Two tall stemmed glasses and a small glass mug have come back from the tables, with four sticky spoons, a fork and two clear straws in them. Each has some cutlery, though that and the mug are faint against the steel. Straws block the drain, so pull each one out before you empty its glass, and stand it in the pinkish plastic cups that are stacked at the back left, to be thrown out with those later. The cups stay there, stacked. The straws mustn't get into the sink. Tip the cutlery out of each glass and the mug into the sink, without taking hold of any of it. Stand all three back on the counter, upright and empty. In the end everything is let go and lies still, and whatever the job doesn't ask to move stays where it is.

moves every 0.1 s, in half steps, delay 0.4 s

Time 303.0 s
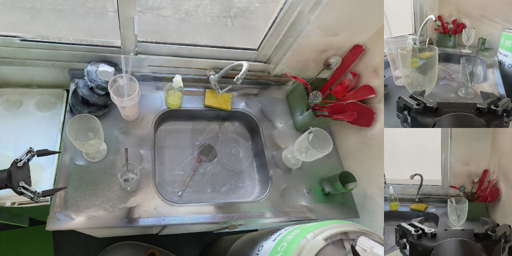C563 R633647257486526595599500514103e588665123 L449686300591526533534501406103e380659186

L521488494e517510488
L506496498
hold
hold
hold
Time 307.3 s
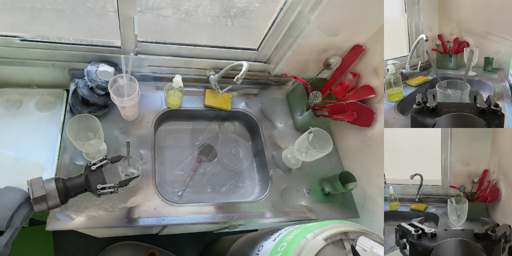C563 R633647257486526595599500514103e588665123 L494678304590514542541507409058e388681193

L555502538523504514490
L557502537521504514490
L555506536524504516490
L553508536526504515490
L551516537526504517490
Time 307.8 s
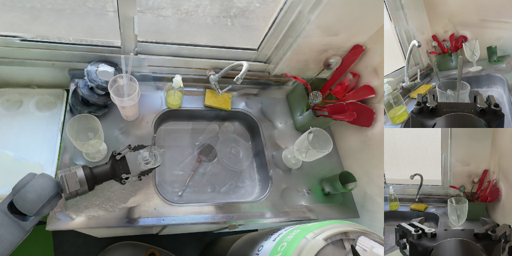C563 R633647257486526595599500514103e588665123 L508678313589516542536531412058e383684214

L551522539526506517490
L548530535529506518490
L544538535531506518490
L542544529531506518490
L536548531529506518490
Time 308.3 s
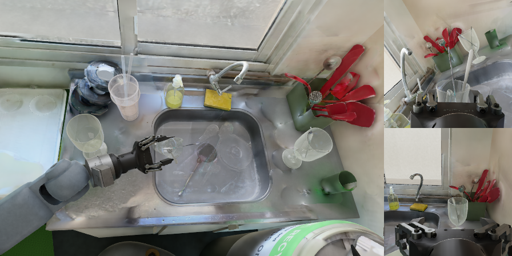C563 R633647257486526595599500514103e588665123 L522680321589519542526555421058e385687237

L522530518516504510490
L518526518513502509490
L520530519518502511490
L522530516518504511490
L512518513512502507490
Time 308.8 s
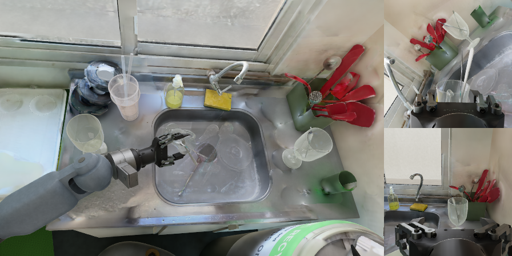C563 R633647257486526595599500514103e588665123 L533690328588522542511577437058e391691250

L510514512510500505490
L510514512510502505490
L511512509507502504490
L508512512507500504490
L507512508506500505490
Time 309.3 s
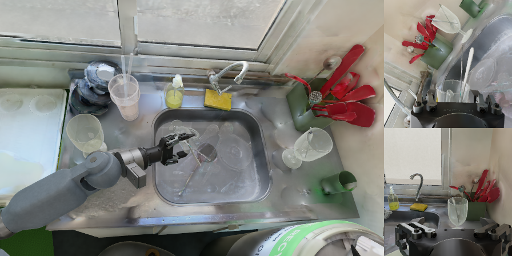C563 R633647257486526595599500514103e588665123 L537696331587524543502585447058e395693254

L505508509505500503490
L505508509505500503490
L507508508507500504490
L504506507
L501502504524506511490
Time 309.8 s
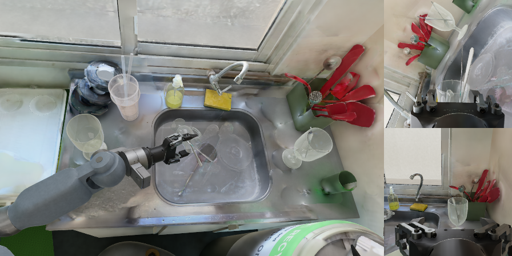C563 R633647257486526595599500514103e588665123 L540699333587525542498588452058e397694256

L499500504547514523490
L499498504554516527490
L499498504554514525490
L501498502552516526490
L500498500552516526490
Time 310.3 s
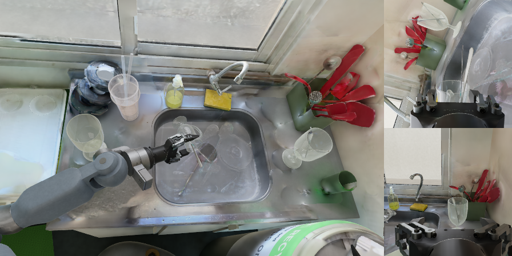C563 R633647257486526595599500514103e588665123 L541701333587526542489594466058e397693257

L499496504554514525490
L502498499554516525490
L502494499554516525490
L500496500554516525490
L502496499531510514490
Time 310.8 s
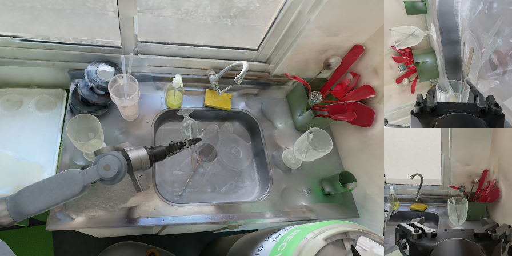C563 R633647257486526595599500514103e588665123 L540701334587527543463591518058e394688262

L502498499507502502490
hold
hold
hold
hold
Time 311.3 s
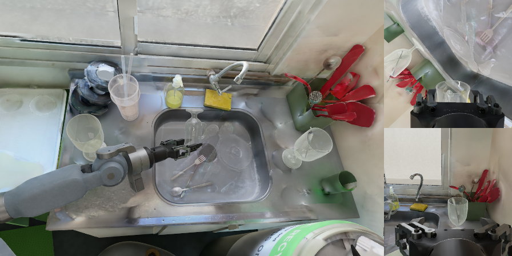C563 R633647257486526595599500514103e588665123 L540701334587527542452569554058e392684264

hold
hold
hold
L500500500468490483490
L500500500434480468490
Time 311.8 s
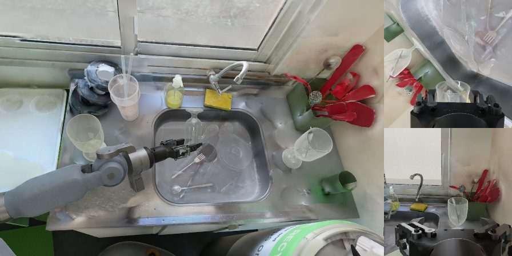C563 R633647257486526595599500514103e588665123 L540701334586527543452569554058e393684264

L497500503424476463490
L497496505426476462490
L499500502426478462490
L498500501426478462490
L497502503426476462490
L499500502425476460490
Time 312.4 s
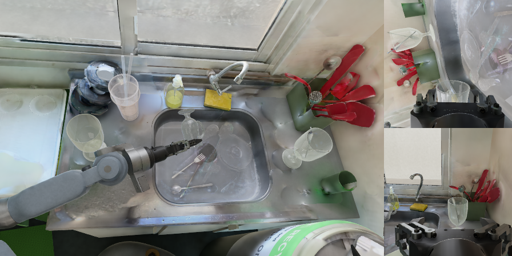C563 R633647257486526595599500514103e588665123 L541701334587526542467594509058e396690260

L488484493450484471490
L473470487474492485490
L466452479479496486490
L465448473476496484490
L462446472476494484490
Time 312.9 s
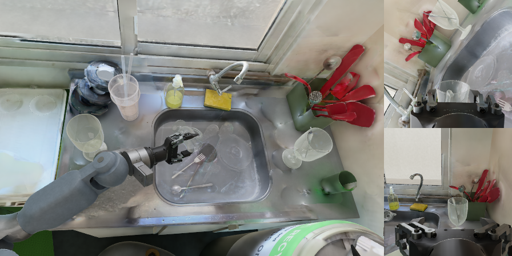C563 R633647257486526595599500514103e588665123 L541700333587525543505582443058e402701250

L462446472478494484490
L460450470478496484490
L457456467476496482490
L452464466476496484490
L451470463476496484490
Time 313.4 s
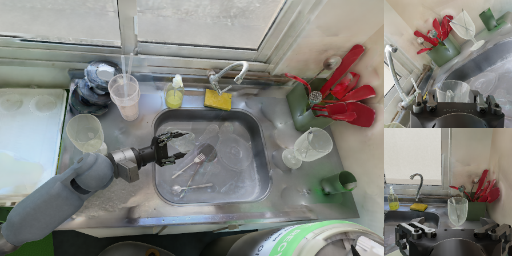C563 R633647257486526595599500514103e588665123 L532689328587522543520565426058e399701242

L447476462479496486490
L446482460479496486490
L445490462479496486490
L444496461481498487490
L444498461481498487490
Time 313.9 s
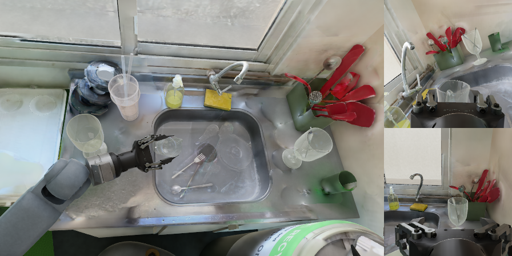C563 R633647257486526595599500514103e588665123 L519680320589519542532542415059e395699228

L445498462481498487490
L445498462481498487490e502470418
L443498463482498489490e505468419
L448512466484498490490
L453524470486498490490
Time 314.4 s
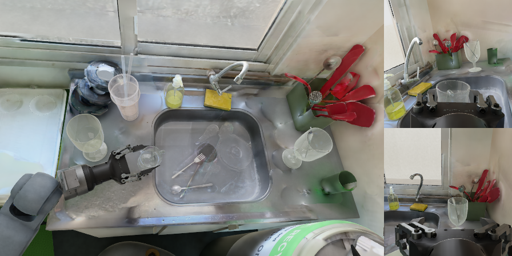C563 R633647257486526595599500514103e588665123 L505678311590516542538521410059e395696206

L472536483489498493490
L488542495
L499528496
L501514496
L501502498502502499527
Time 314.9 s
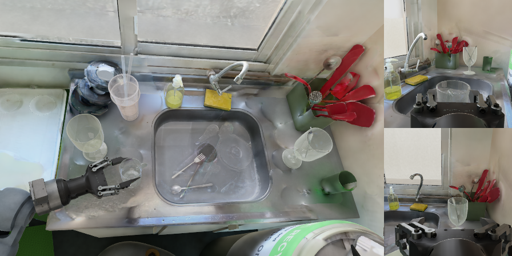C563 R633647257486526595599500514103e588665123 L492681303590513541541504409059e398690188

L501500498500502500527
L501500498500500500521
L499500498500500500506
hold
hold
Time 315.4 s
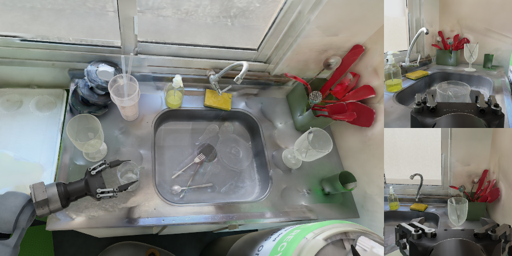C563 R633647257486526595599500514103e588665123 L492686302590513542542503409070e399689185

hold
L478498490500500500520
L459494481500500500520
L453480483500498500514
L460464485
L479434492
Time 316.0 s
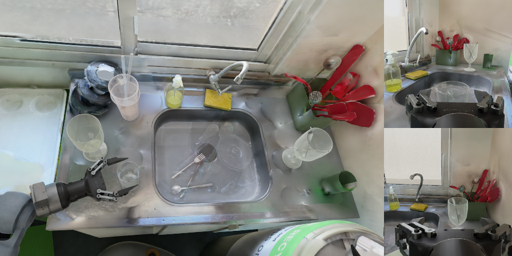C563 R633647257486526595599500514103e588665123 L491685302590513541541503409086e399689185

L495410497
L503392497
L504388499e455484543
L502398499e447470545
L501416498
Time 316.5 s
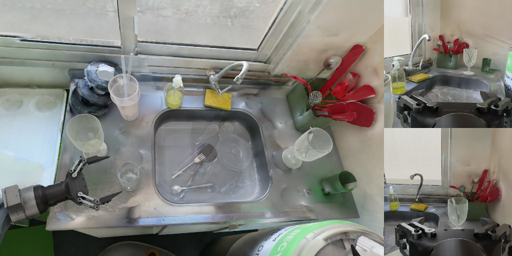C563 R633647257486526595599500514103e588665123 L482675298590512542542502409103e398684181

L502454499
L502486499e488488508
Le493488498
hold
hold
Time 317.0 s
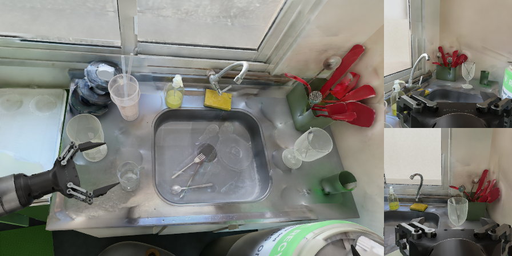C563 R633647257486526595599500514103e588665123 L482651298590512542542502409103e389681190

hold
L501500502e495496506
L497502509499500502500e486488510
L495506518499500504500e475478520
L490510530498500507500e466468527
L489512539498500509500e459458537
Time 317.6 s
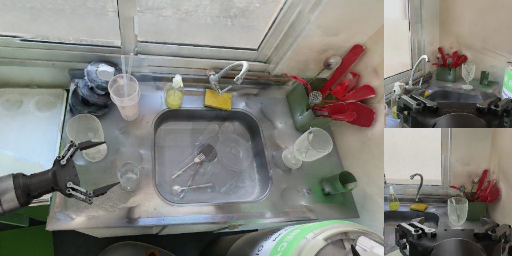C563 R633647257486526595599500514103e588665123 L483650298590513542542503409103e387680191

L487514548499500511500e453448546
L492514555500500513500e452438556
L494514564500500513500e452430569
L501514571500500515500e454424581
L509516579500500515500e459418594
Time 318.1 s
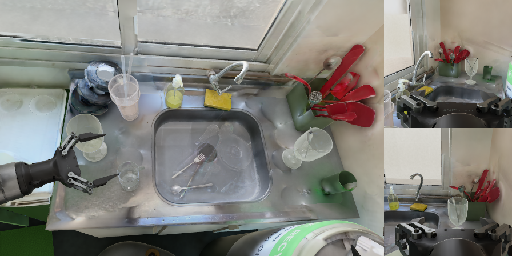C563 R633647257486526595599500514103e588665123 L482652304589518541541505409103e380672198

L521514583500502515500e468416608
L533518588500504515500e480416619
L548516590502504512500e495420627
L563520590503504510500e509424633
L581522586503506510500e526432641
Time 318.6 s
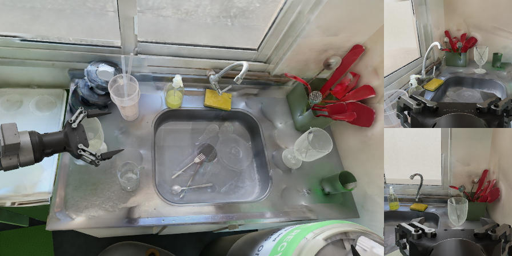C563 R633647257486526595599500514103e588665123 L483655321587529540539511408103e369653219

L600528581502508508500e544442645
L616530573501508504500e561452647
L628534564501508504500e577462642
L643536551502508501500e592476637
L655540536499508498500e605490627
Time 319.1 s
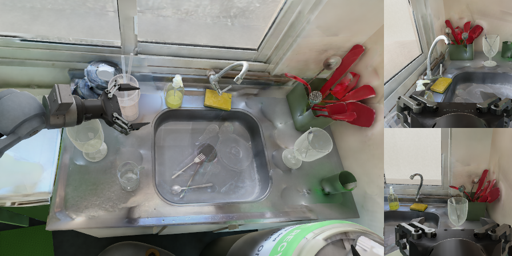C563 R633647257486526595599500514103e588665123 L501659343586537536532517407103e372634253

L665544519499508496500e615502618
L669544505498508494500e624512605
L670542488496508493500e627522589
L666540477493506492500e629530574
L660540464493506490500e629536559
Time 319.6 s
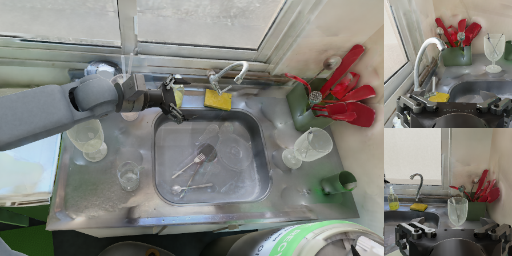C563 R633647257486526595599500514103e588665123 L539667355588537530524519405103e394627288

L653538454493504490500e624540544
L641534447493504490500e618540531
L628526440493504490500e608538519
L615522444491502492500e600538512
L600518445491502492500e587534505
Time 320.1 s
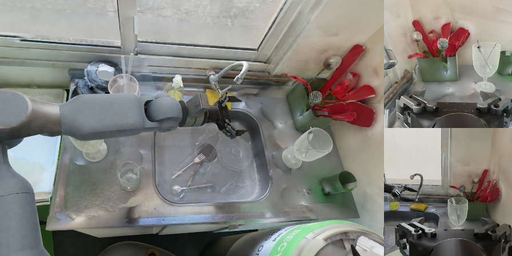C563 R633647257486526595599500514103e588665123 L583677348593531522519514403103e427633309

L582512452494500494500e573528499
L562512462494500495500e556524498
L544506472494500495500e541518496
L524506489e522510497
L510502497e508504500
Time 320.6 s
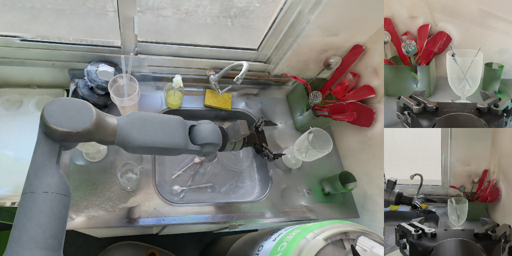C563 R633647257486526595599500514103e588665123 L613683332595525517516506401103e452642313

hold
hold
hold
hold
hold
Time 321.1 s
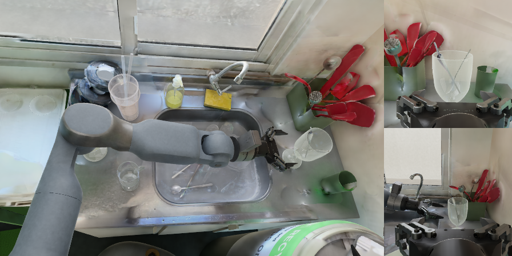C563 R633647257486526595599500514103e588665123 L621684327596523516516503401103e461645312

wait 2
L524504503
L548510506
L561514509
L562516517
L558516518
L548514519e556496485
L528510517e533502490
L508504512502500501462
L500502506500500500462
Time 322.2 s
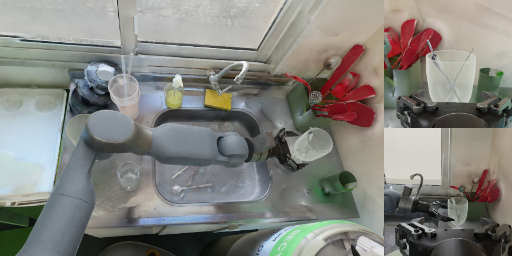C563 R633647257486526595599500514103e588665123 L634687327596523516516503401103e473647310

L500502500500500500472
L498502501500500500481
L498502501500500500481
L500502500500500500481
L500490500
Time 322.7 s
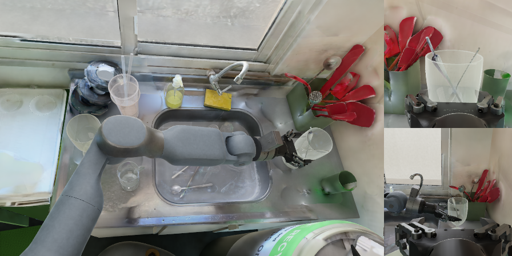C563 R633647257486526595599500514103e588665123 L640688329596523516516503401085e479648309

L500476500
L500456500
L502434499
L504446499e497468505
L504470499e501480502
L502490499
L504490499
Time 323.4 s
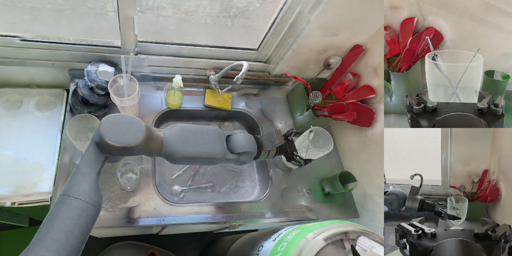C563 R633647257486526595599500514103e588665123 L639685330596524516516502401085e479647309

L504488499
L504488499
L502488499
L502492499
L502494499
hold
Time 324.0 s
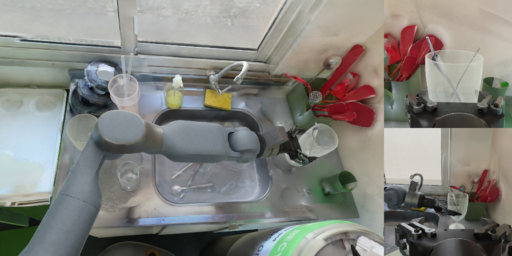C563 R633647257486526595599500514103e588665123 L639681330596524516516502401085e478643309

hold
hold
hold
hold
L484500503509502502490
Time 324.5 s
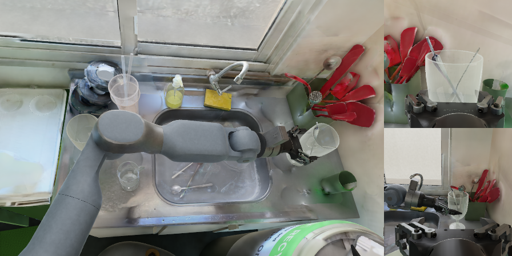C563 R633647257486526595599500514103e588665123 L639680330596523516516503401085e478643310

L470500505518504505490
L451504511527506506490
L442504509533508507490
L438506510536510508490
L440506508536510510490
L438504508536510510490
L438504508536510508490e445482506
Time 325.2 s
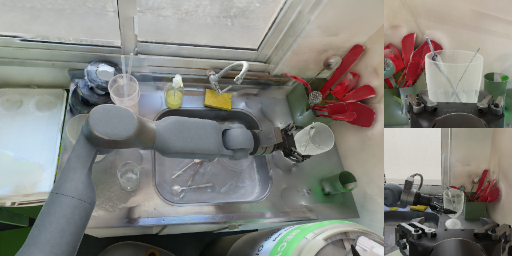C563 R633647257486526595599500514103e588665123 L633679331596523516512518402085e473638311

L436504511536508508490e445486504
L436508511534508509490
L440506508534510509490
L439506512533510507490
L440514514536508508490
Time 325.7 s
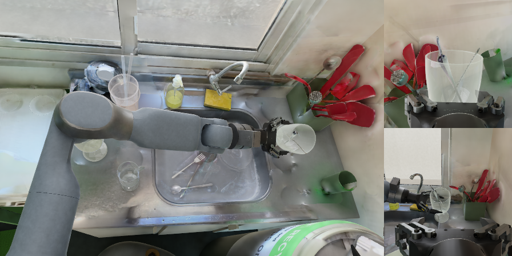C563 R633647257486526595599500514103e588665123 L617679334596524516501551414085e460630313

L440520514536508508490
L443526511534510509490
L442532516534508509490
L444538515535508506490
L447542512533508507490
